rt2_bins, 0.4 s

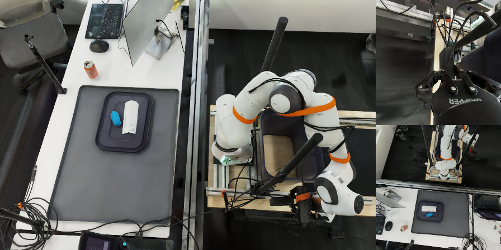R -285 281 127, 48 -20 -86, 6 -96 26, 29. Camera 152 607 1468, 3 -46 -89, -100 -7 0

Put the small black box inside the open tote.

0 97 127 181 137 127 125 254
